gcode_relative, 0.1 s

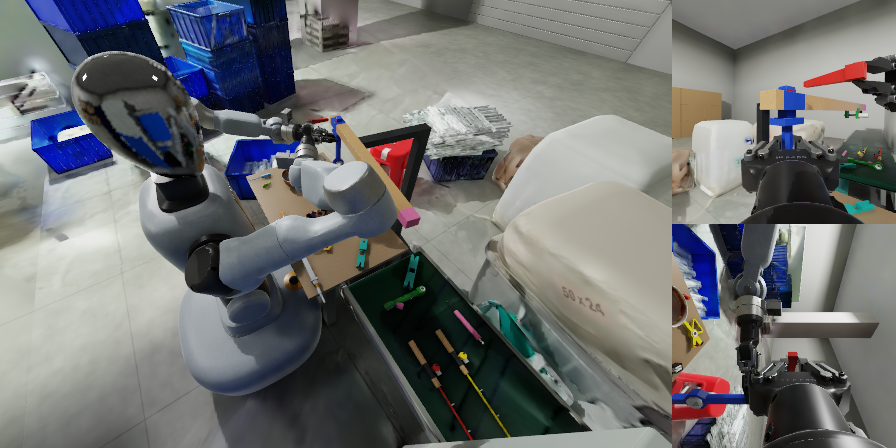R 433 248 813, 48 88 0, 0 0 100, 18. L 543 241 718, 59 -80 8, -81 -59 2, 20. Camera 75 -585 1304, 32 57 -76, 87 -49 0

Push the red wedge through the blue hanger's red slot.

T1 G91 G1 X0.0 Y0.0 Z0.0 A0.0 B0.0 C0.0 S0.0
T2 G91 G1 X0.2 Y-0.1 Z3.9 A0.1 B-0.8 C0.4 S0.0
